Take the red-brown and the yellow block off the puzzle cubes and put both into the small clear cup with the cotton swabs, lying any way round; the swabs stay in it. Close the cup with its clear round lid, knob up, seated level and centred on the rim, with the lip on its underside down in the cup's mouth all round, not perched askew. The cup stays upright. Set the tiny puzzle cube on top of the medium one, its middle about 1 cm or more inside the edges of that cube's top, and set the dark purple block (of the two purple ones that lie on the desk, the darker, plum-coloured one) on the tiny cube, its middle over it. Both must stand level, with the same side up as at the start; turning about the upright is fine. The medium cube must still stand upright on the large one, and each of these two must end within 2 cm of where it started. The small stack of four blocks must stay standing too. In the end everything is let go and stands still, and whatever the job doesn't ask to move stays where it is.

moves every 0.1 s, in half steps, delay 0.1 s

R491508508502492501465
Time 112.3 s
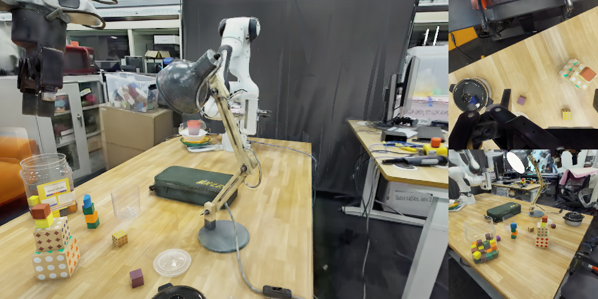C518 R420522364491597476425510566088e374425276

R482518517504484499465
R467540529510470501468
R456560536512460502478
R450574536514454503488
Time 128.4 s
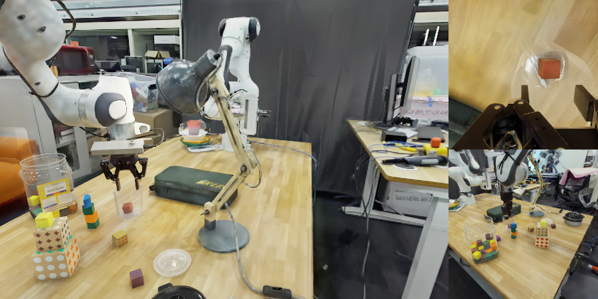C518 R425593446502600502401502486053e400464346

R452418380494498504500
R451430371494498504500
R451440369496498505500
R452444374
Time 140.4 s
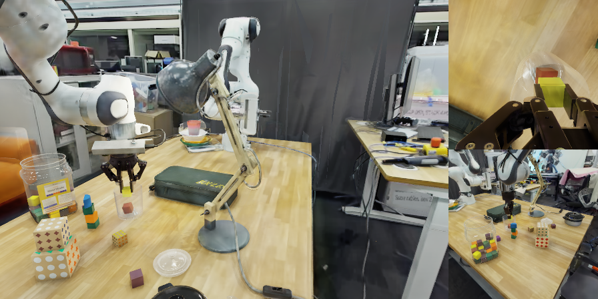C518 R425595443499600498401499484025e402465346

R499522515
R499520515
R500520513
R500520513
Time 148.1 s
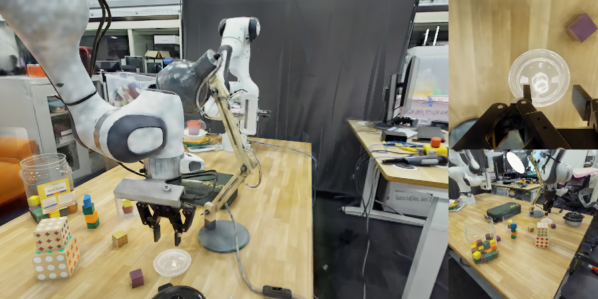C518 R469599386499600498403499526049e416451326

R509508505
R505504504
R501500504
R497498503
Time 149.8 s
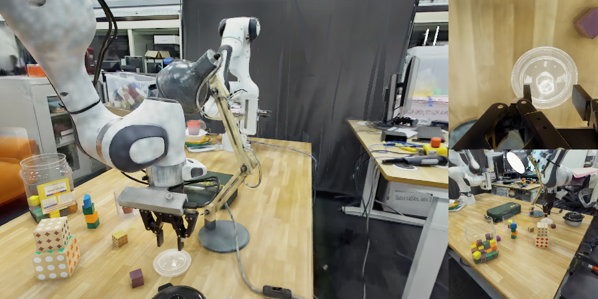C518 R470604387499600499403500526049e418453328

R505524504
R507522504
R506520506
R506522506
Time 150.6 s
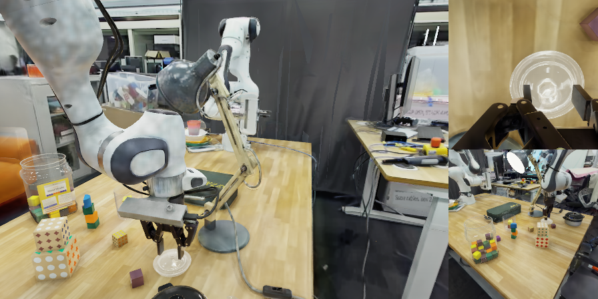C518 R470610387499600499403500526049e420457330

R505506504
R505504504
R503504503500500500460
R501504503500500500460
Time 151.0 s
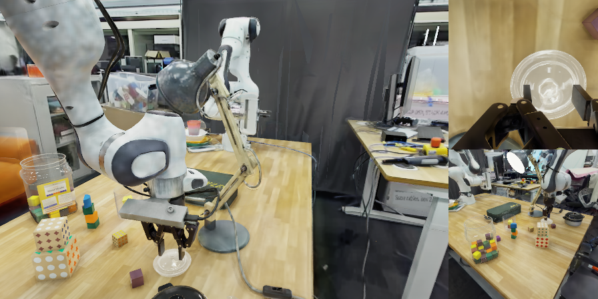C518 R470610387500600499403500526047e420458330

R500504500500500500460
R500502500500500500466
R500500500500500500475
R499504497499502502480
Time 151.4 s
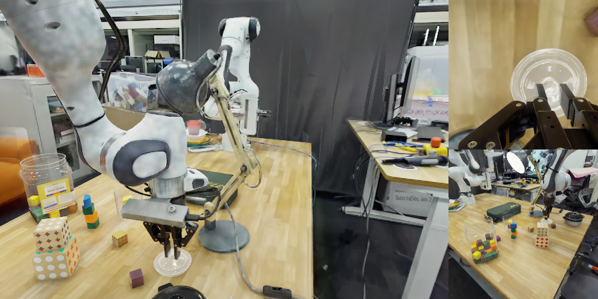C518 R471610388500600500403500526020e421458330

R499502497500502500480
R499502497500500500480
R499502497
R499502497
R499502497
R499502497
R499502497
R499502497
R499502497
R499502497
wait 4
R496482499
R495464503
R474432527503500499490
R455402552504500499490
R431382580507502498490
R412376593504504499490
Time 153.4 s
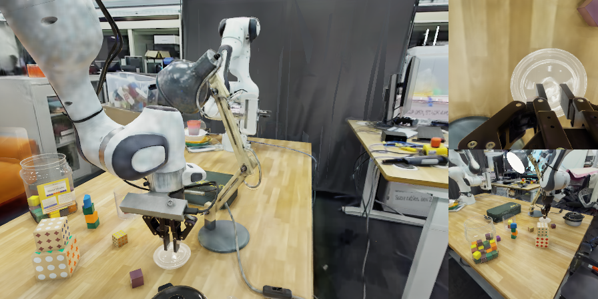C518 R469606393500600502403500525020e419456330

R408390583503504499490
R415406570
R427422560500504500490
R449440538
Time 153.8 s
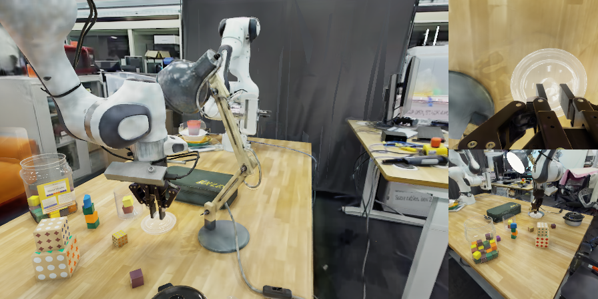C518 R457594407502600507403500524020e411450330

R454442542500504500490
R452442547
R444438559500504500490
R452444549
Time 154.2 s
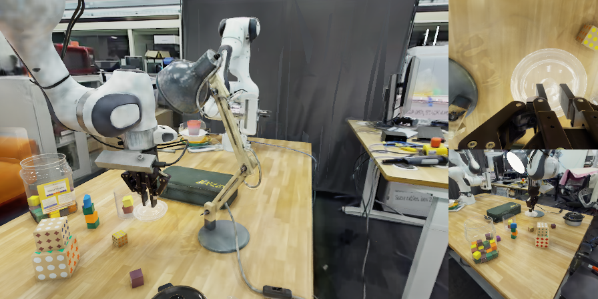C518 R450589415502600509403500524020e407449330

R448444554
R445444555500504500490
R441442562
R452450547
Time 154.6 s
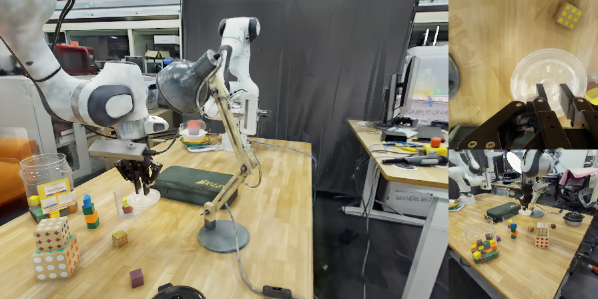C518 R443585424502599511403499524020e404449332

R452454549498504499490
R450456555499504497490
R452460555
R445466562498504499490
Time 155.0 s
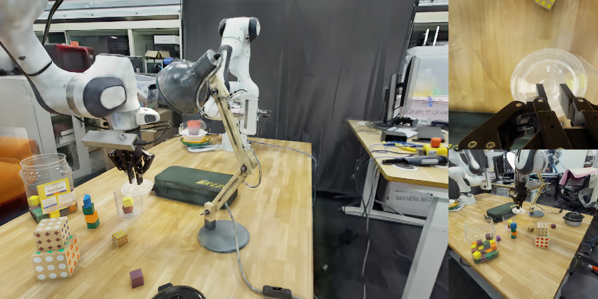C518 R436580432503599513403499524020e401449333

R447474562500504500490
R459482554
R465494547
R470504538
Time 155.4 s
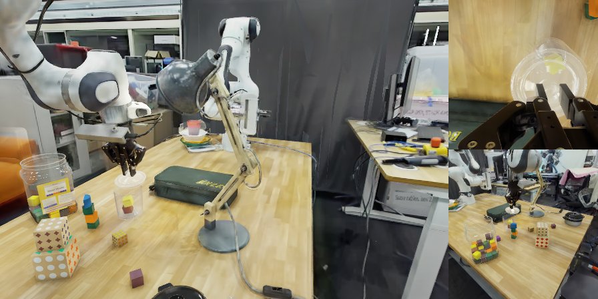C518 R429578440503599515403499524020e398450336

R473506535498504499490
R480502527
R485502518
R491500514
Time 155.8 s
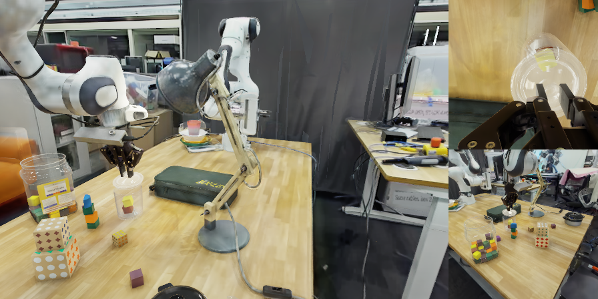C518 R426581443502599515403499525020e398453339

R494502513
R494502513
R496500513
R495500515
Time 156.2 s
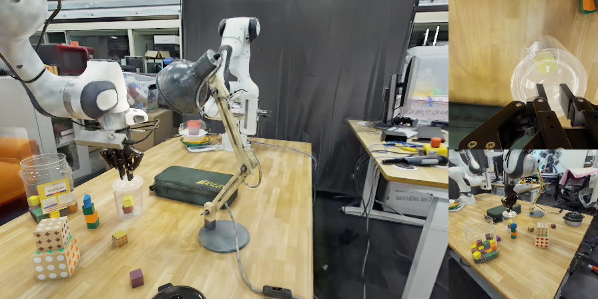C518 R426584443502599514403499525020e398455340

R495500515
R495496515
R494492513
R494490513
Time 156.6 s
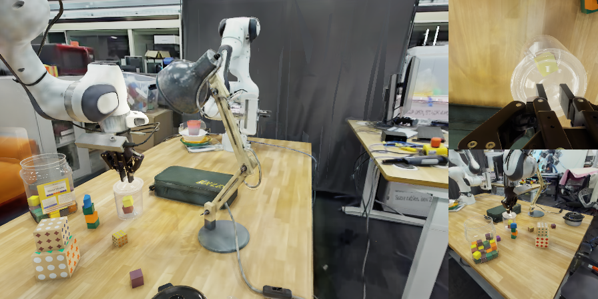C518 R426586444502599514403499525020e398456341

R494490511
R494490511
R494490511
R494490511
R497490508
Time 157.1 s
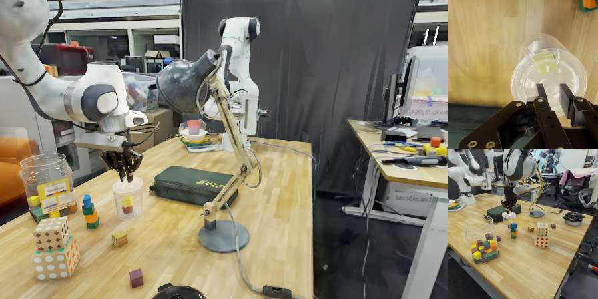C518 R426585445503599515403499525020e398456341

R501494503
R503496499
R504498495
R502500494
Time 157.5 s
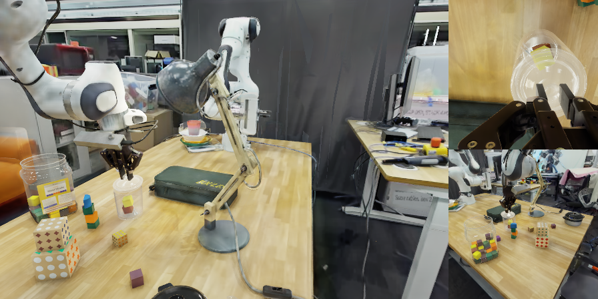C518 R425585446504599515403499526020e397456341

R499500496
R497500495
R497500497
R497500497
R497498497
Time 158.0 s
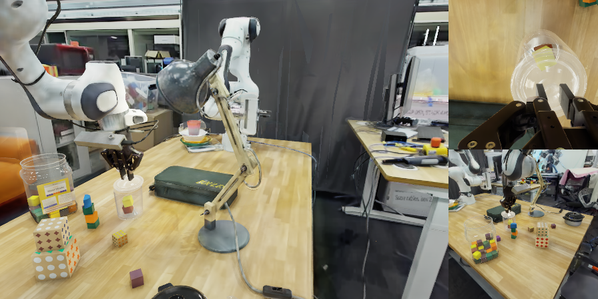C518 R426585445504599515404500526020e397456341

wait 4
R498500499
R498504499
R496508499
R497510497
R496512494
R497512490
R496512488
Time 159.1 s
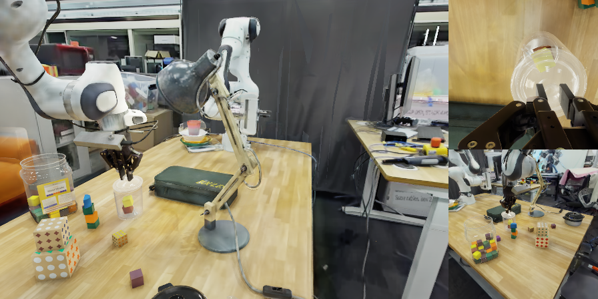C518 R425585445503599514403500526020e397456341

R496510486
R498510489497500501490
R497510490494500500490
R498510493491500501490
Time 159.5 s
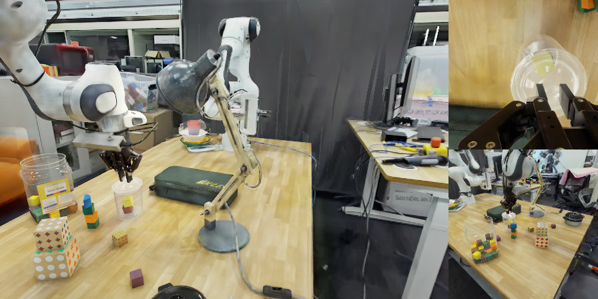C518 R425586444503599513403500526020e397456341

R500510500489500502490
R503510505486502504490
R503514510486502504490
R504516514488502504490
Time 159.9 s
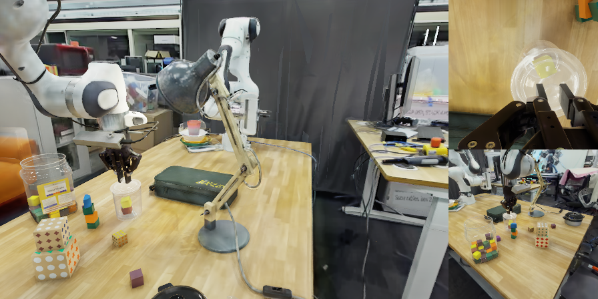C518 R425586442502600507403500526020e397457342

R505518516488500504490
R504520518490500503490
R504518518493500502490
R503516516
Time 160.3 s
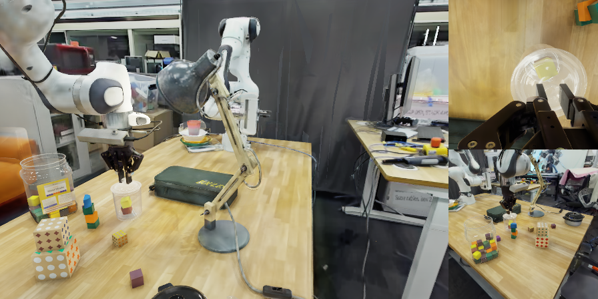C518 R425586443500600500403500526020e398460344

R502516513
R501514511
R501512509
R500508506
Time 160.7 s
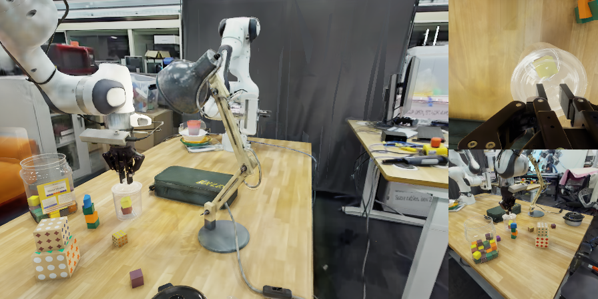C518 R425588444500600499403500526020e398462345

R501506504
hold
hold
hold
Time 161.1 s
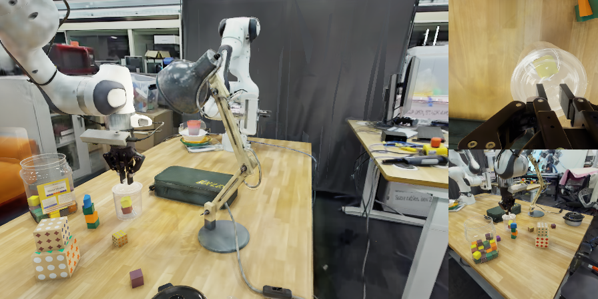C518 R425588445500600499403500526020e398462346

hold
R500504500500500500536
R500502500500500500536
R500502500500500500535
R502498501502500501525
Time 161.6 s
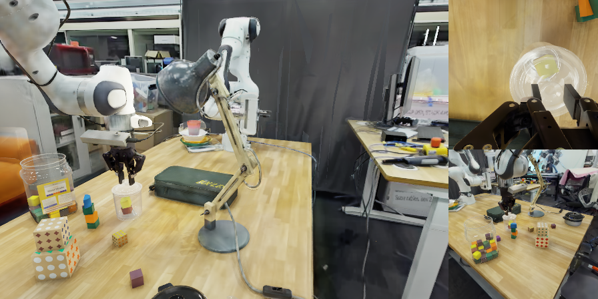C518 R425589445500600498403500526036e398463346

R502474501502500501516
R502454501502500501507
R503442480502508501500
R505434455500514500500
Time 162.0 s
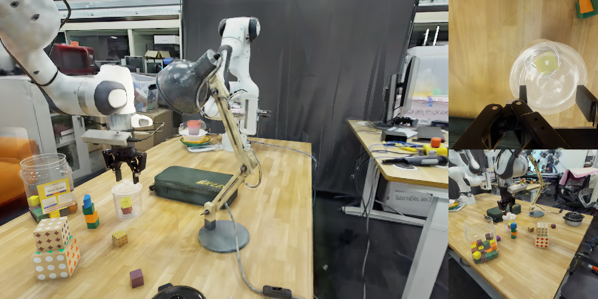C518 R426588446500600500403500526057e398462346

R505452422497520501500
R504474394497524503500
R501494378497526503500
R499510377501526504500
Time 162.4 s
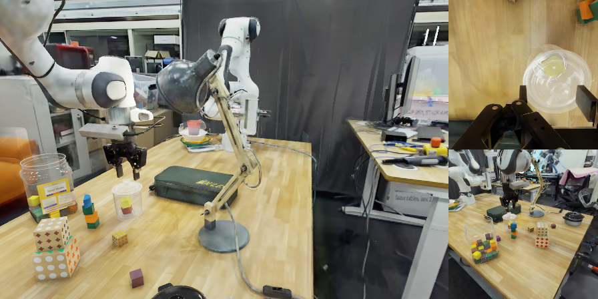C518 R428583440501600498406502535057e398457342

R499520379503528503500
R497524385505528504500
R497530389505528504500
R497530398505526504500
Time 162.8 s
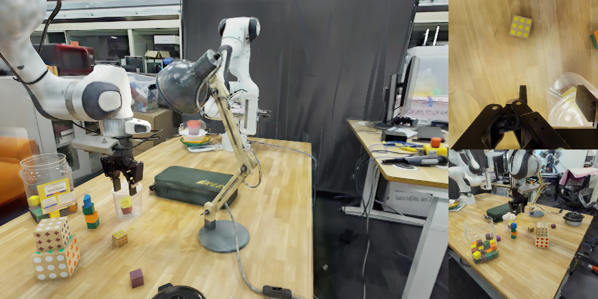C518 R430589426501600497412502547057e397453338

R495522414505522504500
R495520429505520504500
R495518441505518504500
R494516449506516502500
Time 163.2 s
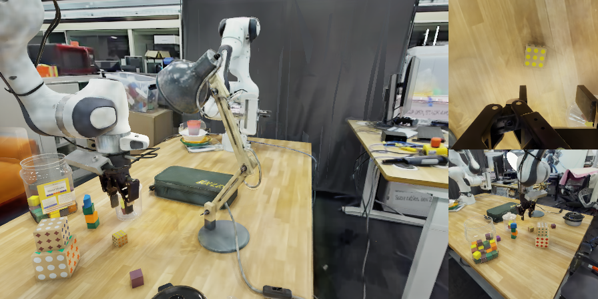C518 R431596415501600497417502555057e398451337

R494508462506514502500
R494508468504512501500
R494506475503510503500
R494508479503510503500
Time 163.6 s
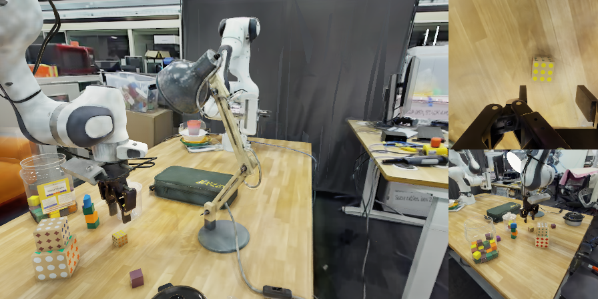C518 R431600411501600497420502560057e398451337

R496510482506510502500
R497512484506508502500
R496514486504508501500
R496516488504508501500
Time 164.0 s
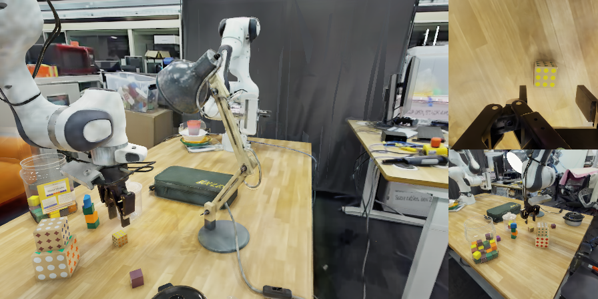C518 R431602409500600498422502562057e398452337

R497512490504506501500
R497506490504506501500
R496500492504504501500
R497498495504504501500
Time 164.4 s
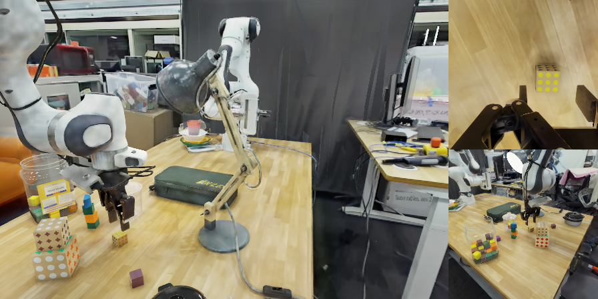C518 R431604408500600498423502564057e399453338

R497496495504504501500
R497496495
R496496492
R496496492
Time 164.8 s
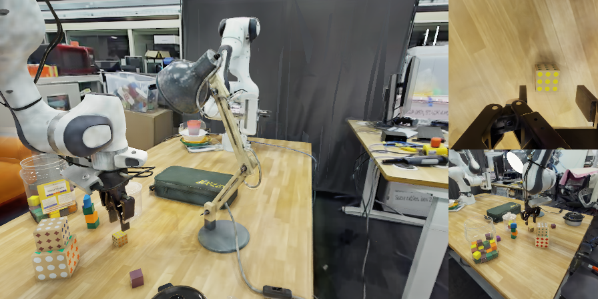C518 R431604409500600499424501565057e399453338

R496494492
R497492495
R499492497
R499492497
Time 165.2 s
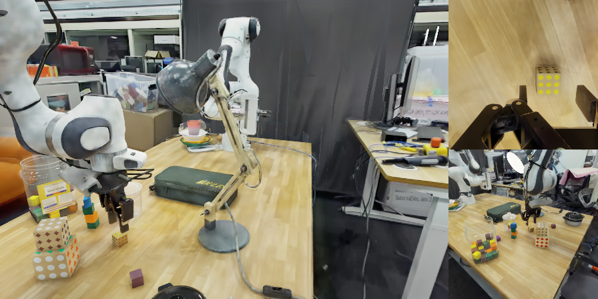C518 R430604408500600499425501566057e399453338

R498492499
R499496497
hold
hold
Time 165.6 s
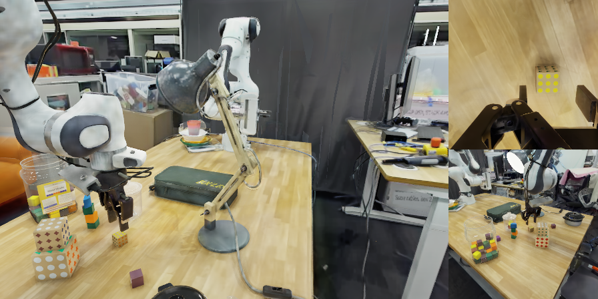C518 R430603408500600499425501566057e399452337

hold
hold
hold
hold
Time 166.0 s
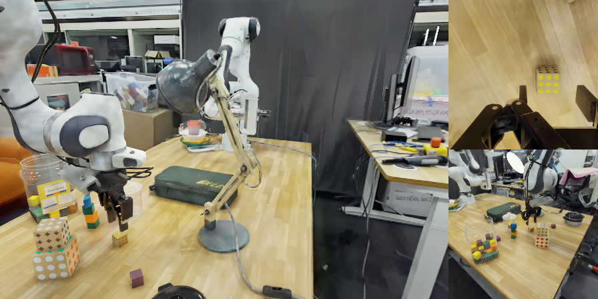C518 R430603407500600499424501565057e398452337

R499514502
R499528502
R501528503
R501536504501498503500
R502540507
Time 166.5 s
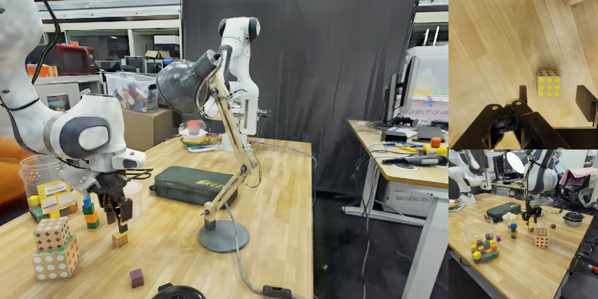C518 R430604407500600499424501565057e399452338

R505542510
R504536512
R506534515
R505532516
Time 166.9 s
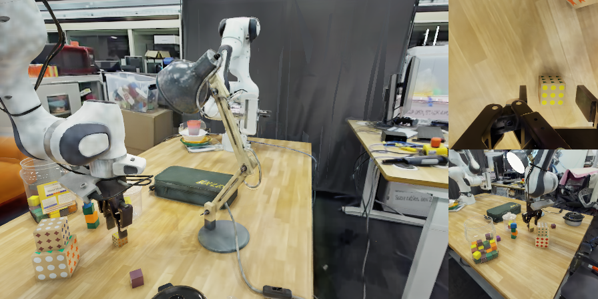C518 R430608406499600499423500564057e400454339

R504534518
R504534518
R506534519
R506530519
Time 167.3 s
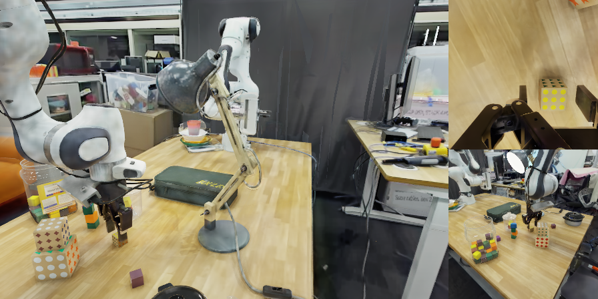C518 R430610405499600499423500564057e400455340

R506524519
R506520519
R506518519
R507516517503500499460
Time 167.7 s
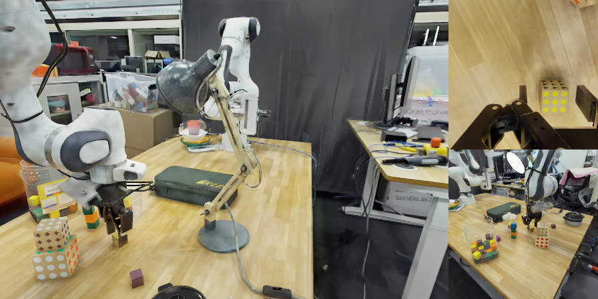C518 R430611406499600499423500564057e401457341

R505518516503500499460
R504516514501500498460
R503514510500500500460
R502508507500500500468
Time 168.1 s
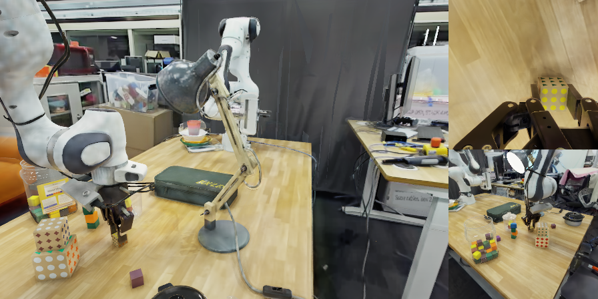C518 R430612407499600499423500564031e401458341

R501506503500500500471
R501506498500500500471
R499506497498500499471
R499506497
R499506497
R499506496
R499506496
R499506496
R499506496
R499506496
R499506496
R499506496
R499506496
R499506496
R499506496
R499488496
R499468496
R494428492
R488390485
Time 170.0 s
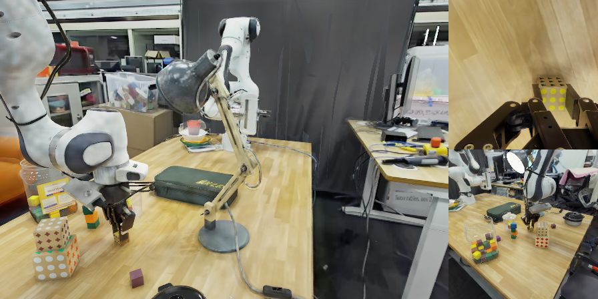C518 R431612409499600500423499564029e401457341

R472354469
R456334449
R456366443
R439376424
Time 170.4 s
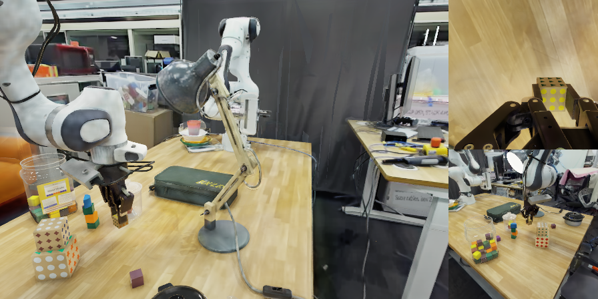C518 R429597410499600502423498564029e398449335

R427384410494504500490
R420398401494504498490
R418406400494504498490
R423420404494504498490
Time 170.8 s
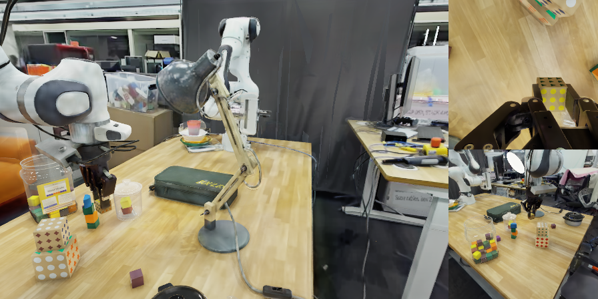C518 R421584404498600502423498563029e392439324

R423434402494504498490
R423446402494502498490
R438458416
R440470421
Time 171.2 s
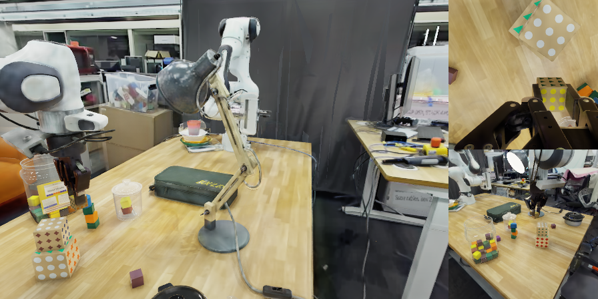C518 R411577395498600501423498563029e387432313

R447478427
R454484436
R465494448
R477502461
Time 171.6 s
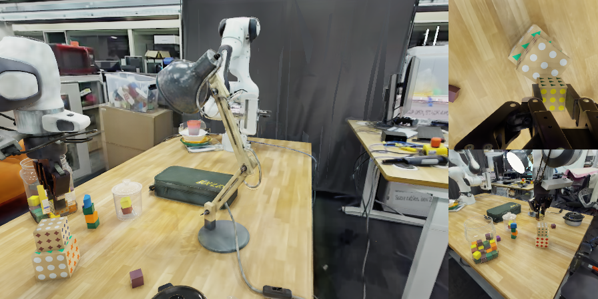C518 R404577388498600499422499563029e385430308

R485506470501504496490
R489502475501504496490
R490504480501504496490
R491508484
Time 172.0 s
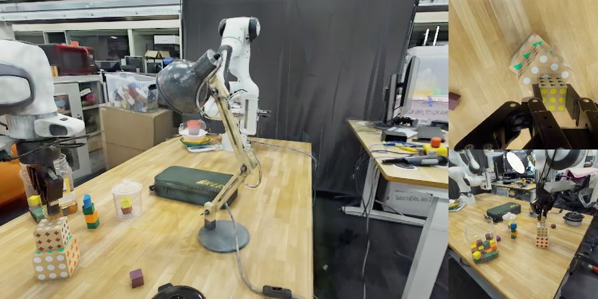C518 R403578386498600499423499563029e384430308

R492512485
R492514487
R492516487
R492510487
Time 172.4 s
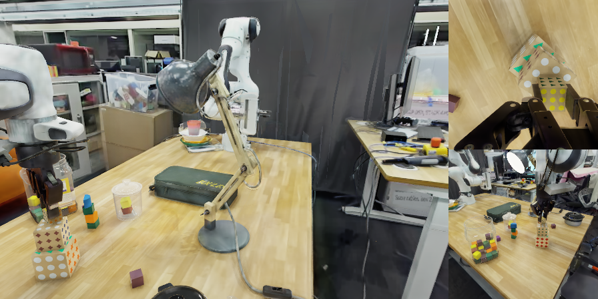C518 R403580385498600499423499563029e385430309

R491504489
R491500489
R491498489
R491498489
